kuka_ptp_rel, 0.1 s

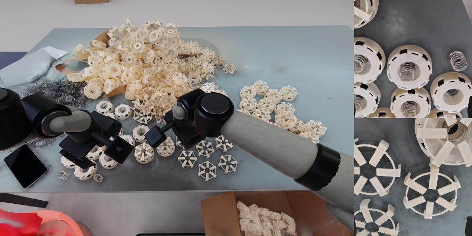R joints -37 23 -54 -97 -47 21 -87, 463 -22 90, 0 0 -100, 85 53 0, 74. L joints -61 61 -75 -111 -16 14 -66, 401 192 146, 0 0 -100, -87 49 0, 78. Camera 228 0 538, 57 -1 -82, -2 -100 0

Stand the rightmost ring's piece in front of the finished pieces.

R: PTP_REL {A1 -0.63, A2 -3.09, A3 -1.61, A4 3.54, A5 0.28, A6 0.86, A7 1.45}
R: GRIP(74.7)
L: PTP_REL {A1 -0.73, A2 4.03, A3 -0.22, A4 -0.43, A5 0.39, A6 -3.69, A7 0.58}
L: GRIP(78.6)
